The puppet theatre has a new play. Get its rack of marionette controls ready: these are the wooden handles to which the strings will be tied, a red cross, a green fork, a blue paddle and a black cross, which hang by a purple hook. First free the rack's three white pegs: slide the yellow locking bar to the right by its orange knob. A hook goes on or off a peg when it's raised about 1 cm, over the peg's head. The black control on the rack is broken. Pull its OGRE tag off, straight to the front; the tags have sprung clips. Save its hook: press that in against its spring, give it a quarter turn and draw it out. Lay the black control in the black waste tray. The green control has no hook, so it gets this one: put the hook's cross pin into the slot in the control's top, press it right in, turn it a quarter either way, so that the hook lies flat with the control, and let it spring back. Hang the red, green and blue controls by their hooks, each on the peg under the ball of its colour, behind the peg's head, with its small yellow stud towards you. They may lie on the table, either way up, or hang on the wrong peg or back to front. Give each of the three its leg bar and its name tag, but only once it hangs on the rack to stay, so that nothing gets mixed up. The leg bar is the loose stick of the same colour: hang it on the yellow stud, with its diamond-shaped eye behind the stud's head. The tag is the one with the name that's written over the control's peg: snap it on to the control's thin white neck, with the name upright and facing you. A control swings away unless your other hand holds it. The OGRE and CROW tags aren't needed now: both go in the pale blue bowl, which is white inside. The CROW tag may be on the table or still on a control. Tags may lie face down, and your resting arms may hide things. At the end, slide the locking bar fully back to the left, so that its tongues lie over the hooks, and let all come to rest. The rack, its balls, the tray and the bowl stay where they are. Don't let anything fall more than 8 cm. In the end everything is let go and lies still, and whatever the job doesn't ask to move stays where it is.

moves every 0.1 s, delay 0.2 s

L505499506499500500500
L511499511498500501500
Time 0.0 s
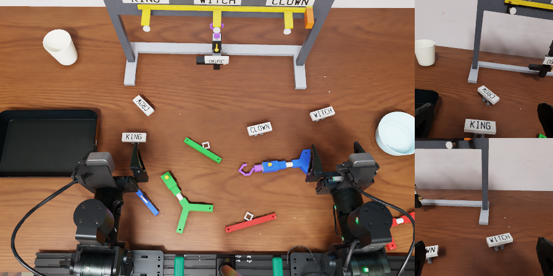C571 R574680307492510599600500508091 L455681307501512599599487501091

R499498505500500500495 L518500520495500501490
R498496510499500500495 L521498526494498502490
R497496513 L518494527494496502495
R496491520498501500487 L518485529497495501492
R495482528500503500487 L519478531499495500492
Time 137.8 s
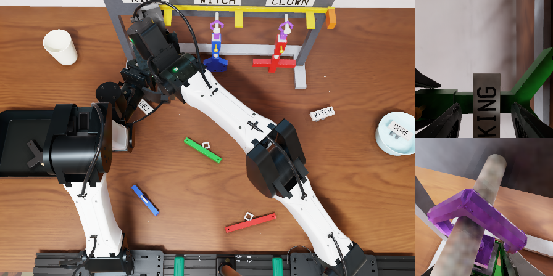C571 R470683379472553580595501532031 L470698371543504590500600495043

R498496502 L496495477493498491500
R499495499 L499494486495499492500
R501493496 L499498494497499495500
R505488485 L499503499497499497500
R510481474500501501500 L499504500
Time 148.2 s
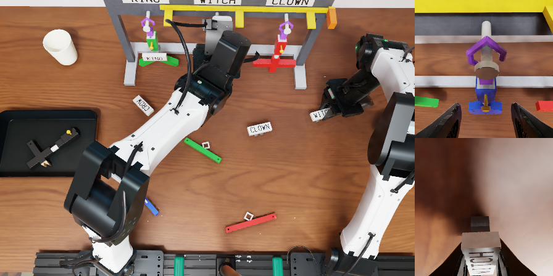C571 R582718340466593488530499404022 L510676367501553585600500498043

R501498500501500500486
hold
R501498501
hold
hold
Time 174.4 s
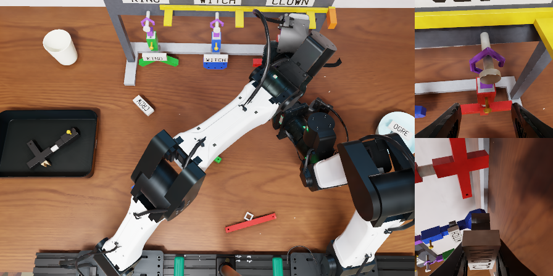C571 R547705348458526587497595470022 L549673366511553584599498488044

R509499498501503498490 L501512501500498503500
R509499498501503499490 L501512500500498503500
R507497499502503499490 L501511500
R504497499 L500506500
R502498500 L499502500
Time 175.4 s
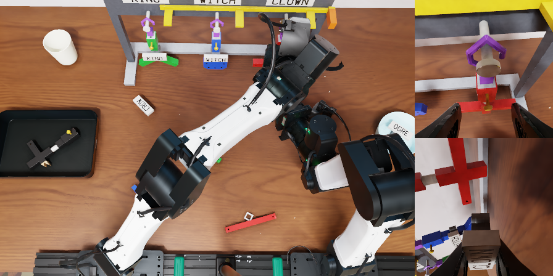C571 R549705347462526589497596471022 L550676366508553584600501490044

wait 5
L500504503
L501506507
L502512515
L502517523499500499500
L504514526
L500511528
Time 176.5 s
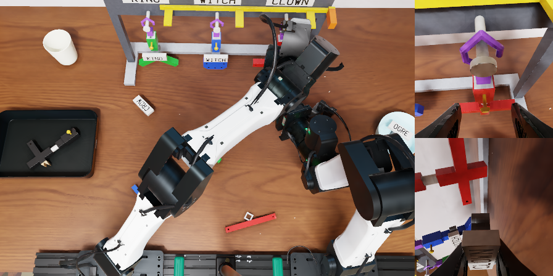C571 R550705347462526589497596471022 L552680368508554584600501490044

L498504525
L498501520
R499498508501501500490 L499497513
R498496516502503500490 L499496509
R498492525503504500490 L499496507
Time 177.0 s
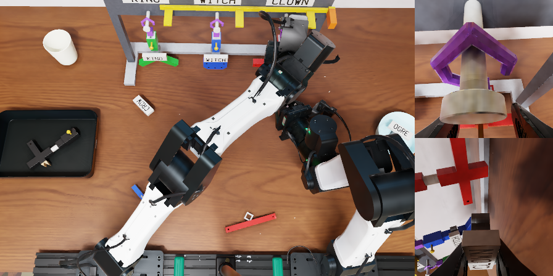C571 R550705348462526589497596471022 L552685374507554584600499492044

R498492531504505500490 L498497507
R498498529502505500490 L498498507
R498504524500504499490 L497499506
R497505518499503500490 L498499504
R496505516
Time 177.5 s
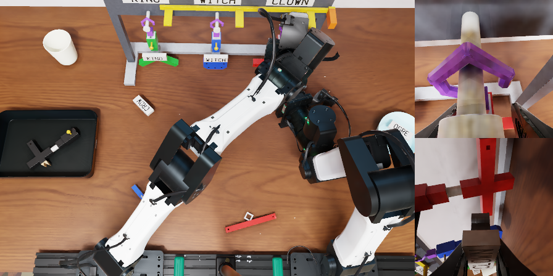C571 R550700356467520592496597478022 L552684376509554584600499491044

R496506514499501500490
R495505515500501500490
R496504515
R496503514
R496503513500501499490 L500501499500500501465
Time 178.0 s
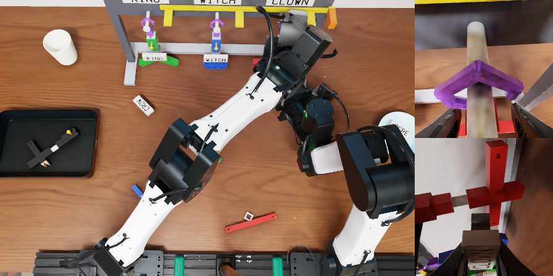C571 R550699360468518593496598479022 L552683376509554584599499490044

R497505512 L500500500500500501465
R497507510 L500500500500500500484
R497508509 L503500498500501500486
R497509508 L503500498500501500486
R497509507 L502500498500501500486
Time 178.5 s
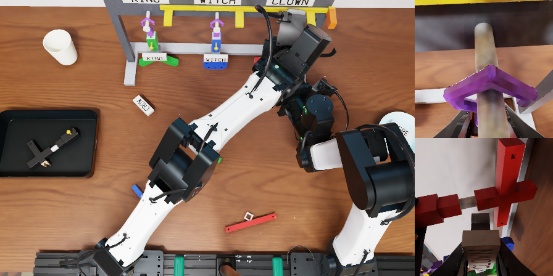C571 R550697362468516593496598481022 L551684377508554584600499491023

R497509507
R497509507
R497507505
R497503503
R498501501
hold
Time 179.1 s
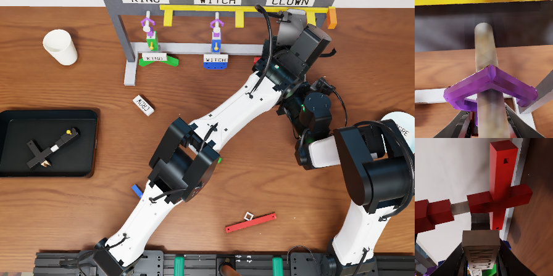C571 R550699363469518593496598479022 L551684377508554584600499491023

hold
hold
hold
hold
R500498501501500500490
R500497501
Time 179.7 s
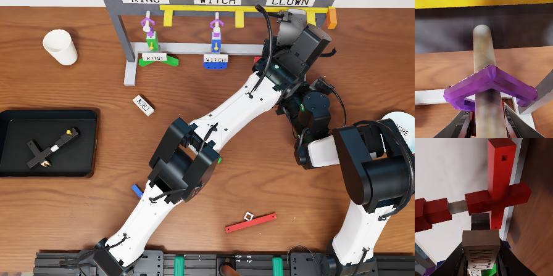C571 R550699363469519593496598479022 L551683377509553584600499490023

R501494503503500499490
R502491504504499499490
R503489505504499499490
R504487505505499499490
R503487505504499499490
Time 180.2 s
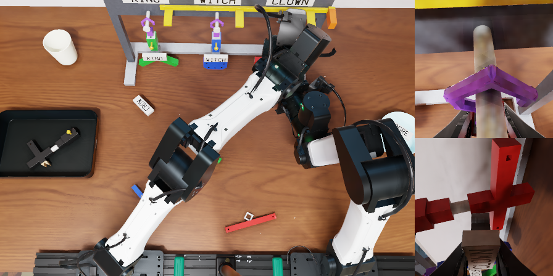C571 R549698364469518593498598481022 L551684377508553584600499491023

R504487505503500499490
R504487505
R504486504
R504485503
R505483502503500501490
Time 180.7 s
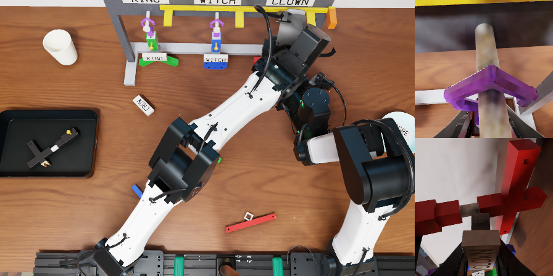C571 R549698366469517593499598481022 L551684377508553584600499490023

R505483502504500501490
R505483501504500501490
R504483502505500501490
R504484503505500501490
R503487503505499501490
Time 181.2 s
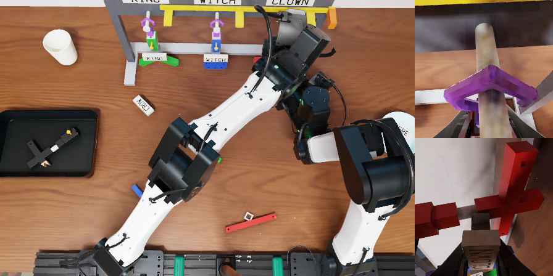C571 R550698366469518593499598481022 L551684377508553584600499490023

R503489504505499501490
R502492503504499501490
R502494502503499500490
R502496502
R502497501
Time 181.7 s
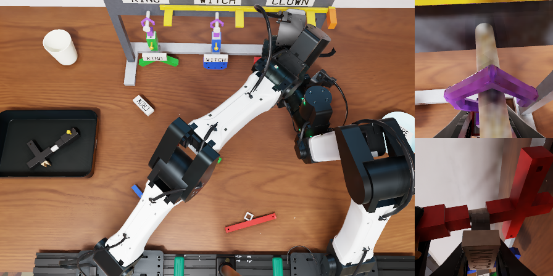C571 R550695367469514594499599484022 L551684377508553584600499490023

R502497501
R502497501
R502498501
R502498501
R502498501
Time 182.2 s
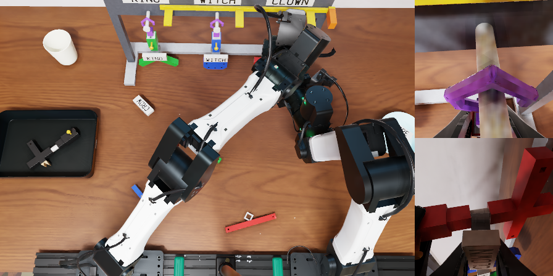C571 R550695367468514594499599485022 L551684377508554584600499490023

R501498501
R501498501
R501498501
R501498501
R501498501
R501498501
R501498501
R501498501
R501499502502501500490
R502499503504501500490
R502500505506500500490
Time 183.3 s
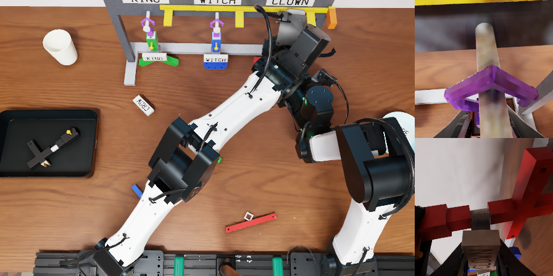C571 R550695367468513594499599486022 L551684377508554584600499490023

R502500507506500499490
R502500508506500499490
R502499510506501499490
R503499511505501499490
R503499508503501500490
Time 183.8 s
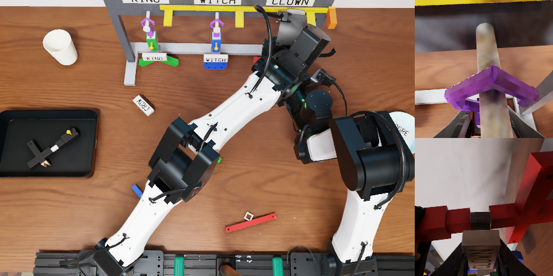C571 R550696369467505594499600494022 L551684377508554584600499490023

R501498505
R500498504502501500490
R500498503
R500498503
R500498503
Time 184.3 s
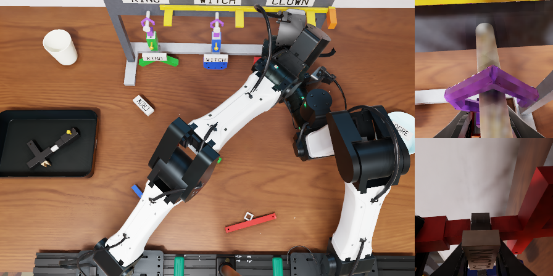C571 R551696371468502595500600497022 L551684377508554584600499490023

R500498503
R499498501
R499499499
hold
hold
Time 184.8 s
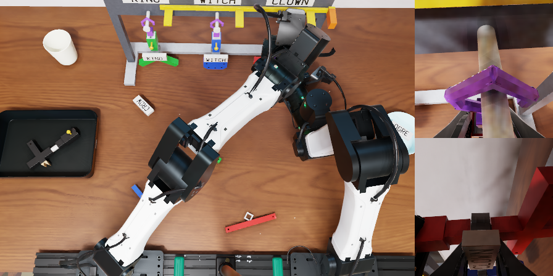C571 R551696371468502595500600498022 L550683377508553584600499491023

hold
hold
hold
hold
hold
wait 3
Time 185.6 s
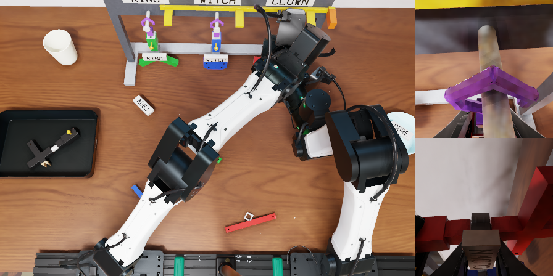C571 R551696371468502595500600498022 L550683377508553584600499491023

R500500499500499500523
R500500499500499500523
R499501499499499500516
R499504498
R499504498 L500501501
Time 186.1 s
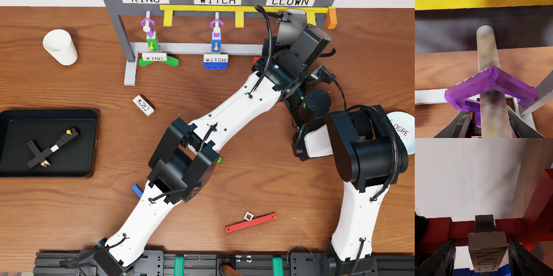C571 R551695371469500595499600500043 L551683377508553584600499491023

R499503498 L500502501
R499503499
R499503499
R499502498
R499502499
R501502495
R502502492
R505502482 L500500501500500500522
R507502472499500499500 L500500502501499500522
R505503466499498494500 L500500502501499500515
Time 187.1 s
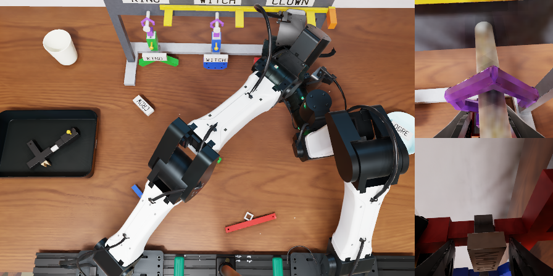C571 R552695370469502595500600498043 L551684377509554584599499490029

R503504465498496489500 L499499502
R498504468498494483500 L498499503
R495505470497493479500 L498499503
R492508471497491476500 L498499503
R492508471498490475500 L498500503
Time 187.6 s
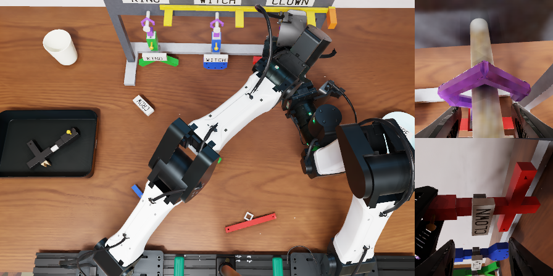C571 R554696358467510594512599494043 L551684376509554583599499490044

R492508472499489474500 L498499503
R493508472499488474500 L498498502
R493508472499487474500 L498497502
R493508471500486474500 L499497502
R492508471500486475500 L499497501
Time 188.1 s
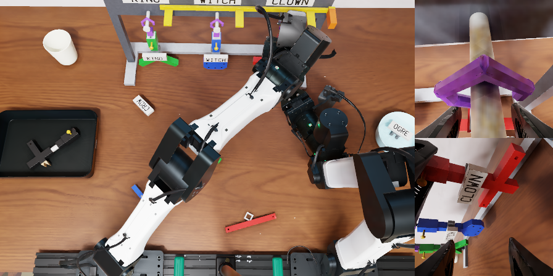C571 R552697348461526588543590492043 L551684376509554584600500490044

R493509471501485475500 L499497501
R493509472501484476500 L500498501
R492510472501483476500 L500498501
R492510472501483477500 L500498501
R492510472501482477500 L500498501
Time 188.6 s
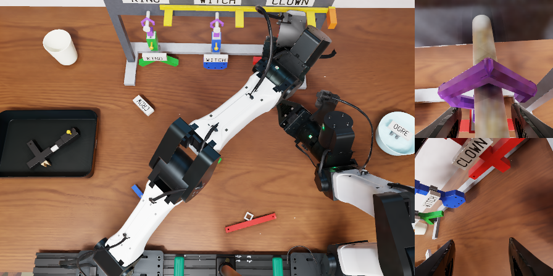C571 R551699338456540580568573500043 L551684376508554584600500491044

R492511471501481478500 L500496497
R491510472501480478500 L500494494
R491509473502479479500 L497489483
R490508475503479480500 L495484473499500499500
R489505477503478481500 L490483461496498497500
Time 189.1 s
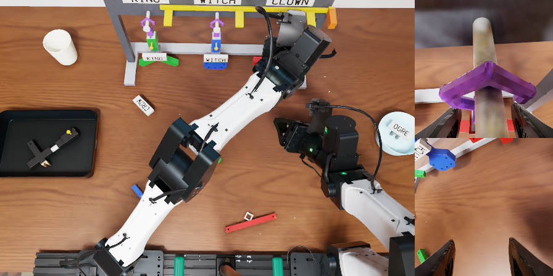C571 R551702326454555570584552514043 L550685376508554584600500491044

R489504477503477481500 L487476455495496493500
R489501480504477482500 L481482455492492490500
R488496484506476484500 L476493458488489488500
R489495491506481489500 L481498470490491489500
R489496490505481489500 L482505471489490489500
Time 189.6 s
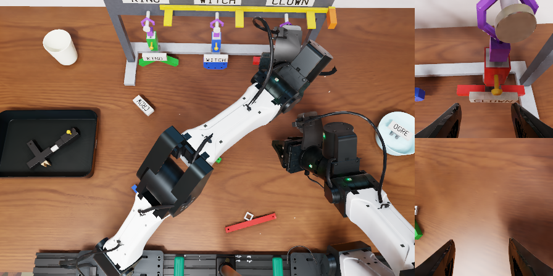C571 R550705315453568556588532535043 L545684362504562578600497497044

R489498486504480488500 L480509466487489488500
R490497489504483491500 L484504470489491490500
R491496490504482491500 L485502468489489488500
R491498487503481490500 L482504465488487488500
R490497490503484492500 L486502469490490490500
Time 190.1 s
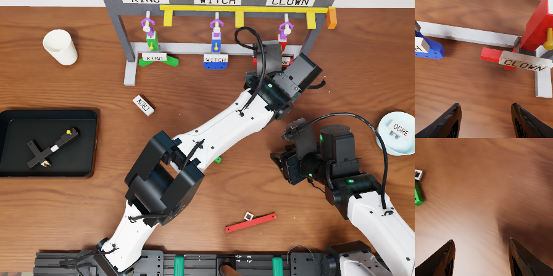C571 R549706309452574548583520552043 L538690353498573569599490513044

R490497490504482492500 L486504468490488490500
R491498487503480490500 L482507463488486491500
R492499490503484492500 L486505468490488492500
R492498490504482492500 L486505468491486491500
R493499486503480491500 L482507464489484492500
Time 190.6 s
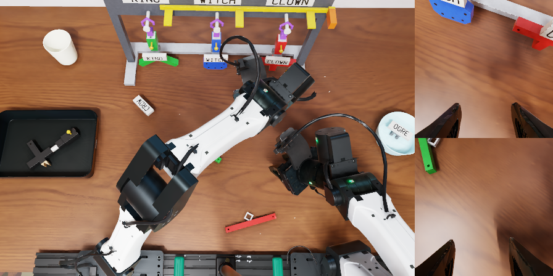C571 R547707302452579537572511569043 L530696343492582557594488531044

R493500483502477489500 L476511458487481493500
R492500483503475489500 L477512458488479492500
R493500484504474489500 L477512458489477493500
R493501483504474490500 L477513457489476494500
R493501483503474491500 L477513458489475495500
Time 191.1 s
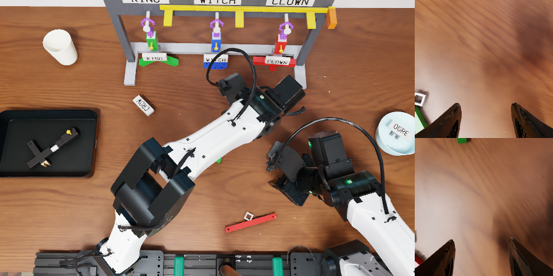C571 R546708293454586524552504585043 L522702331483589542584490554044

R493501482503473491500 L477513458490475496500
R493501482502473492500 L478512459491475498500
R494502482502473492500 L479511460492477498500
R495501489502481495500 L486505470495483498500
R495502488501481495500 L489502475496487498500
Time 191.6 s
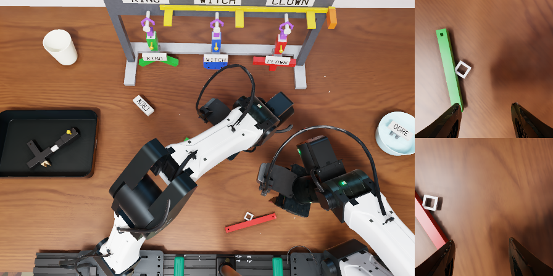C571 R545709284458590510522500598043 L513710319472593525564499577044

R494503485500479495500 L491500479497490498500
R495503488500483496500 L491499481497493499500
R495503489500483496500 L493497483497495499500
R495503489499483496500 L495495486497497499500
R495503488498483496500 L495495486497499499500
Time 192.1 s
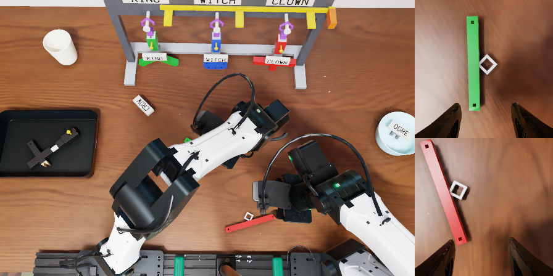C571 R544710278462592502500498600043 L511712315470593519554500584044

R496502492499488498500 L496495487
R496501493499489498500 L496495488
R496501493499489498500 L497496490
R496502492499489498500 L498497494
R496502491498489498500 L499500496
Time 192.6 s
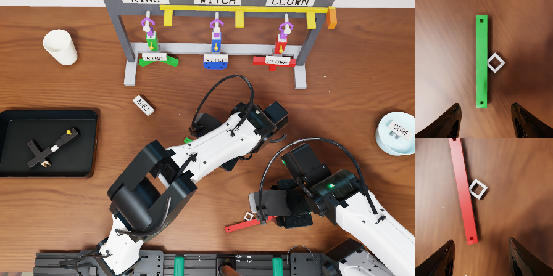C571 R543710275465594495484499599043 L510711312470594518553501585044

R496502491498489498500 L499501498
R497502495498492498500
R497501498499495499500
R497501499499497499500
R497501499499497499500
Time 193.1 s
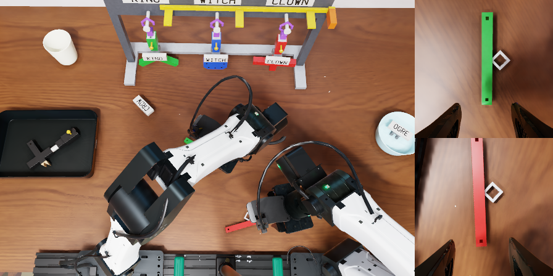C571 R543711272467594491474500597043 L510711311470594517553502585044

R497501499
R498501499
hold
hold
hold
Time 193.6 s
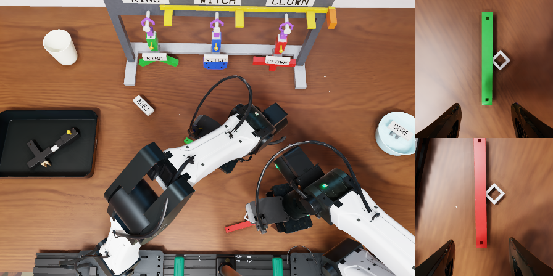C571 R542711272468594490472501596043 L510711311470594517553502585044

hold
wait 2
R499504499 L498504501
R498508498499501500500 L496508501
R497517495 L494516503
R496523494498502500500 L493519506
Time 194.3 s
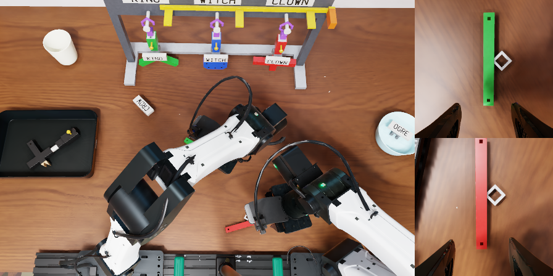C571 R542711272468594489471501596043 L509712311469594516553503585044

R500524489496503498500 L493517506
R502523489495504497500 L493516506
R501520491497504498500 L492515508
R502520492497504498500 L491515508
R503518491496504498500 L492515508
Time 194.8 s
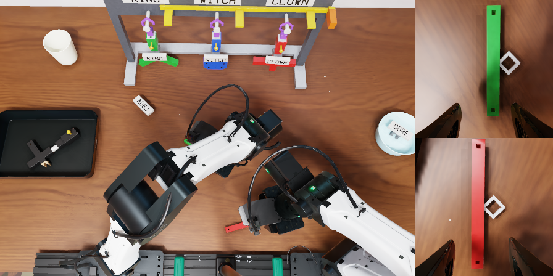C571 R538716272467594490470499595043 L508717311471594517554501584044

R503517492496503498500 L493515508
R503516492497503498500 L493516508
R502516492497503498500 L493518508
R503515492497503498500 L492519507499500503500
R505513492497503498500 L492517505498500503500
